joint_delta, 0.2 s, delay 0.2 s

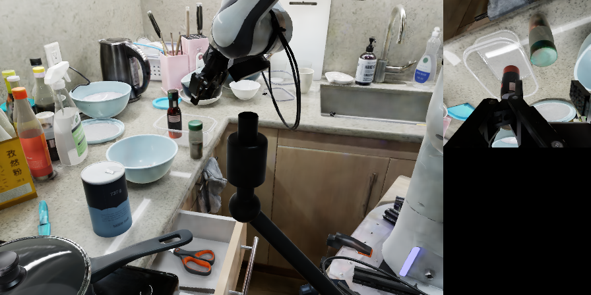R joints 4 0 -4 -140 11 168 -12, 592 -7 191, 46 2 -89, -5 100 0, 56. Camera -28 641 523, 57 -67 -48, -76 -65 0

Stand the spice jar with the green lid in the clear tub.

R498428513401451554574501
